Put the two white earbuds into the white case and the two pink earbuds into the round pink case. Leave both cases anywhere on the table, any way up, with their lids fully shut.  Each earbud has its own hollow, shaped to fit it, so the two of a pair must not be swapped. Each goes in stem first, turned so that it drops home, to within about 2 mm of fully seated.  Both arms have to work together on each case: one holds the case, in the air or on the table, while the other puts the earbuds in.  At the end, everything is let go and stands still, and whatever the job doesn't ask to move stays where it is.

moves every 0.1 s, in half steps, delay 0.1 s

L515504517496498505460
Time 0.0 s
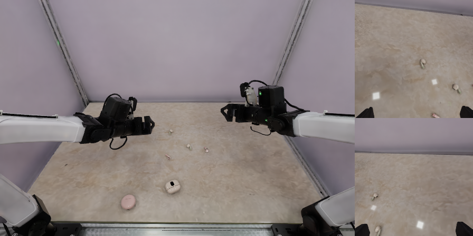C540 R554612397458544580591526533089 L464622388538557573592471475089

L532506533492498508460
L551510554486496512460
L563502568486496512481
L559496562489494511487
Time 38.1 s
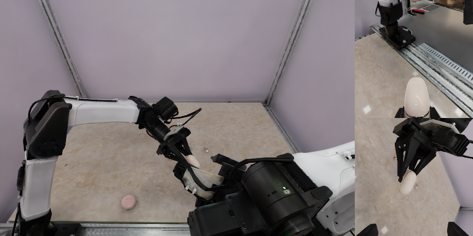C540 R518598317473554580544433560071 L508616338570537440434505425023

R465446552479474535500 L488398523536484450500
R454446548480470537500 L485398520536486450500
R450464537482470532500 L489416517531488457500
R450480525487472525500 L497434516526490465500
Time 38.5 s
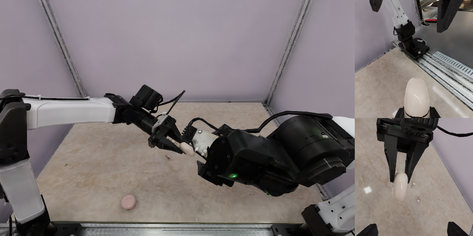C540 R517587327459554573551447568071 L503602340581530450443528423023

R453494513490476518500 L502456516520494474500
R458502506492478514500 L505472513515494480500
R466502503493484512500 L505482513510496487500
R472506504493486512500 L506484511509496489500
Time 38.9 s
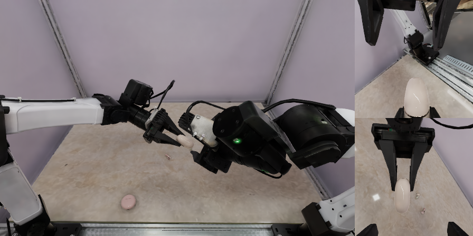C540 R513585331451554568549452573071 L502596340586525455448540424023

R475508502493490510500 L506484511508498491500
R476512505493490510500 L506486511508498491500
R477512508495492511500 L504488510508498491500
R478514506496492509500 L505488509508498491500
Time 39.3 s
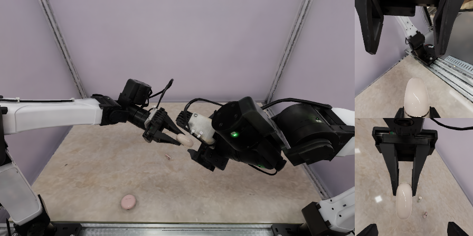C540 R511585333448554567548454574071 L502595340586524455449541424023

R481510503494492508500 L505490509508498492500
R481506499494492508500 L505492509508498492500
R484504497494494508500 L505494509507498494500
R484504496497494507500 L505494509505498493500
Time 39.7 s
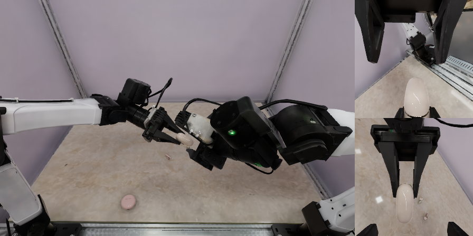C540 R510586334448554566548455575071 L502594341587523456450543425023

R484504496497494507500 L504496506
R486504496497494507500 L503498503
R488504497497494507500
R492504499498496506500
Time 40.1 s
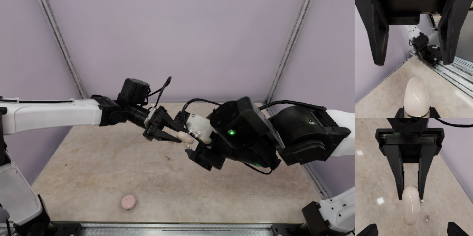C540 R509587333446553565548456576071 L502593341588522457452546425023

R496498498
R499494497
R503494499
R504496500
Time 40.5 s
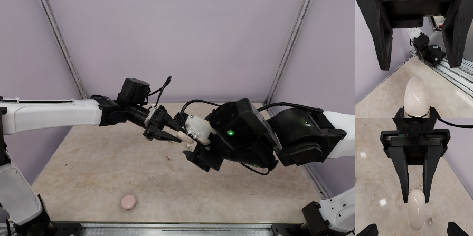C540 R508587333444553564547458577071 L503593342588521457452546425023

R504498500
hold
hold
R502504501
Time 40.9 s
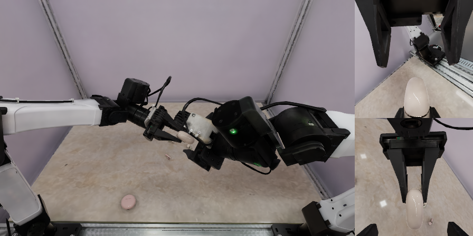C540 R508587333443552564548458577071 L503593342588521457452546425023

R502504501
hold
R500508504501502498494
R498512510501502498494
R498516514503502499488
R495516517504502502488
R490512518503502503488
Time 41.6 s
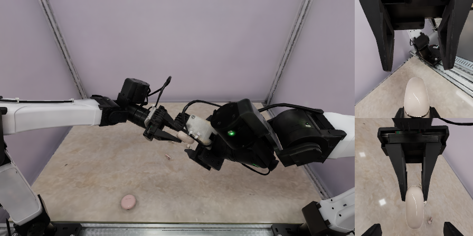C540 R509589334445553564548457577060 L503593342588521457452546425023

R490504513502502505488
R487500514502502505488
R486504513502500505488
R486506512501500503489
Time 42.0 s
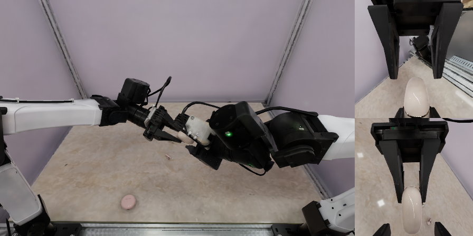C540 R508590336445552565549457576043 L503593341588522457452546425023

R488506508501500503493
R488504503
R488504502
R490506502
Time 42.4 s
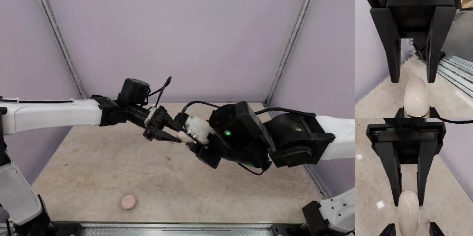C540 R508590337444551566550457575034 L503593341588522457452545425023

R490504502
R490506502
R493506501
R496502500
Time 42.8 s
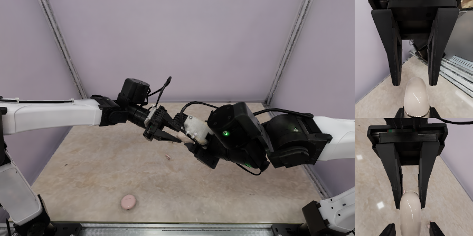C540 R507591337444550566550457575034 L503593341588522457452545425023

hold
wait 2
R500498500500500500495
R502498501500500500495
R502498501500500500494
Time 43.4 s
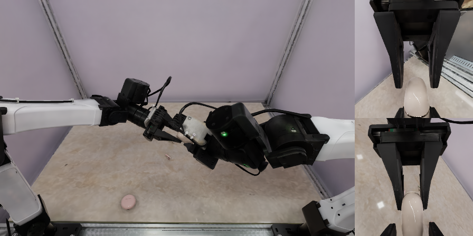C540 R507591337444551566549457575031 L502593341588522457452545425023

R502498501500500500494
R500498500500500500494
R500498500500500500494
R500498500500500500494
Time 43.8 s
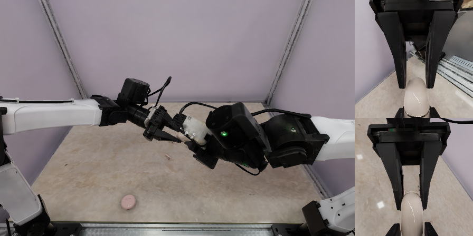C540 R507591337444551566550457575023 L502593341588522457452545425023

R500498500500500500494
R502498501500500500494
R502498501500500500495
R500498500500500500495
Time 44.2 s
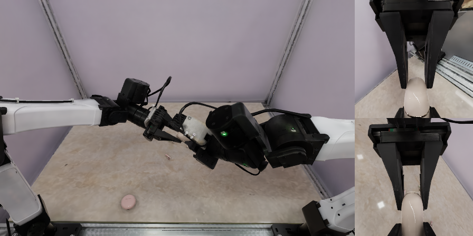C540 R507591337444551566549457576021 L502593341588522457452545425023

R500498500500500500507
hold
hold
hold
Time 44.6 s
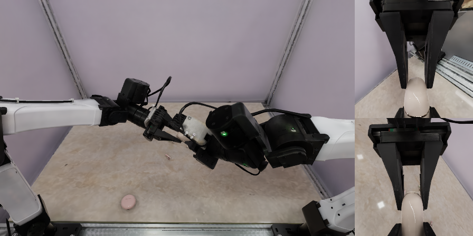C540 R507591337444551566549457576021 L502593341588522457452545425023

R502498501490494502500 L501500503510504498500
R502496501483490504500 L500500504518510494500
R503494499473484508500 L502500505530516491500
R505488498465480511500 L506496507538522488500
R509490495460476513500 L509496508544526484500
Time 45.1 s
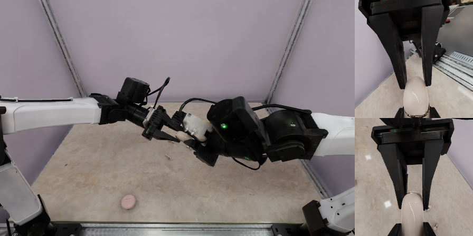C540 R506591338440554559547464581021 L502594342587524457451551429023

R510492491456474512500 L511498505546530483500
R505494487453472513500 L508500501546532483500
R504494486453472513500 L505498498546532483500
R503496484455474514500 L504500495542532483500
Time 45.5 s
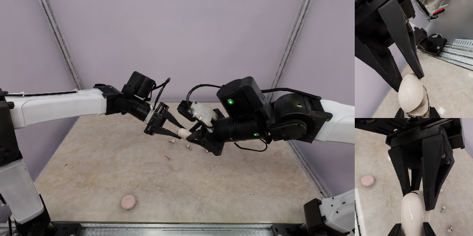C540 R507590340431560541539484591021 L503593345584529455449568448023

R501498483459476511500 L502502494537530485500
R499502482471482507500 L500506494524522490500
R498504484480488502500 L499508491510516496500
R498506484489492500500 L499508491501512498500
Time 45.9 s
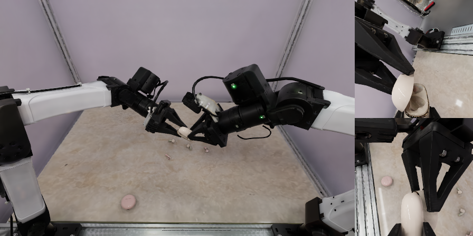C540 R508589339424561524531501595021 L503592345582533453449580468023

R501504487492496499500 L501506492496508500500
R502502490494498498500 L502504494494508500500
R504502491 L504504495493506501500
R503502493 L504504495493506501500
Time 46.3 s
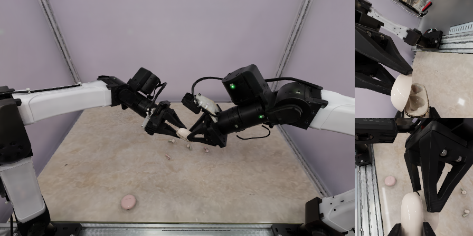C540 R507589339424561522530504595021 L503593345581534452449581471023

R503502493 L503504497493504501500
R500502494 L502504496
R500500494
R500498496
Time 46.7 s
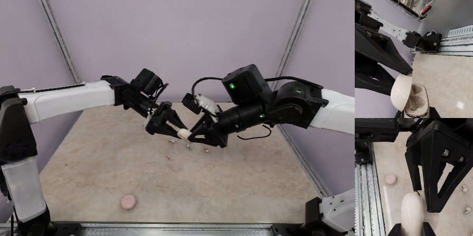C540 R508590338425563521530505595021 L503593344580533449448580470023

R500498496
hold
hold
hold
R500500500502498501514
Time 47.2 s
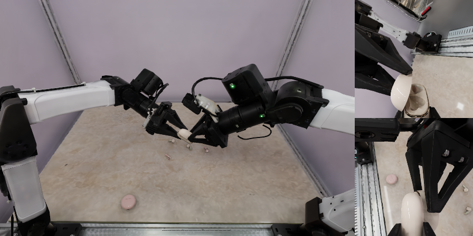C540 R508589338425563520530505595021 L503593344580533449448580470023

R500500500502498501511
R500498500502500501508
R497496503
R498496504
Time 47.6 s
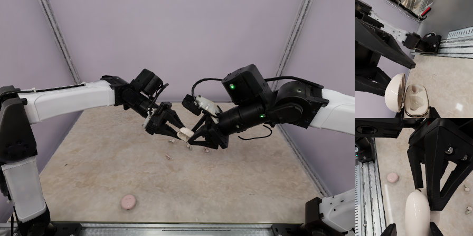C540 R508590337425563519528505596032 L503593344579532449448580469023

R500496506
R505490504
R513484501
R525474498
R535466493
R543460492
R545458491
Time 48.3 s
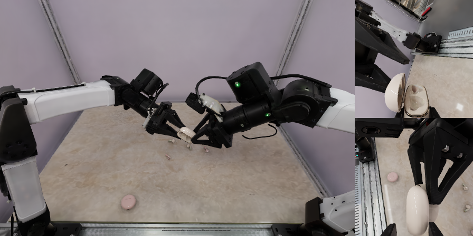C540 R511587337425563520529505596032 L503593344580532449448580470023

R539468510501492498500 L499508502495498502500
R536478528499486497500 L502512501488496503500
R522492555498476495500 L504518502481494505500
R510506569499468493500 L507518499474494504500
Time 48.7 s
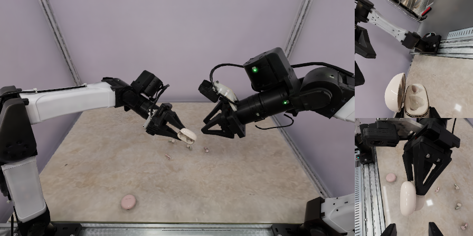C540 R518580340423561521529503596032 L503595344580532449447578467023

R497516564497462492500 L507512499473494502500
R491528561496460494500 L509508499470494500500
R489530556497458497500 L509506499468494499500
R490528550498462499500 L509502499470494500500
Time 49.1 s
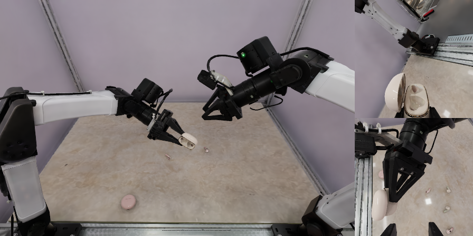C540 R518582354424563512518503598032 L504601344581529448445570454023

R485544546497466501500 L509502499470494500500
R482558538498472504500 L511500500470494500500
R480564533498476506500 L511502500470494498500
R476570536499480508500 L511502500470494498500
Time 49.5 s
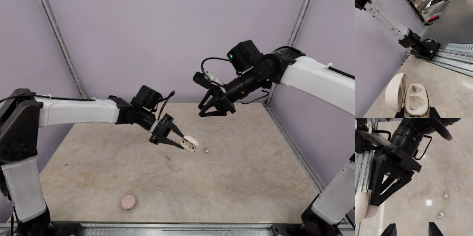C540 R517588364423564503505502600032 L505604344582523448446560441023

R474582541499484508500 L512504503470494498500
R473594543497486507500 L512504503470494500500
R472596547496488509500 L514508504470494500500
R472594547498488510500 L514512504469494502500
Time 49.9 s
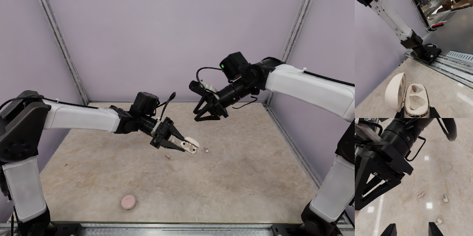C540 R514598370422562498499502600032 L506607344584516448448548430023

R470590546500488511500 L514512504471494501500
R470590546500488511500 L514510502471494501500
R471590544500488511500 L513510501471494501500
R475594544497488512500 L513510499471494501500
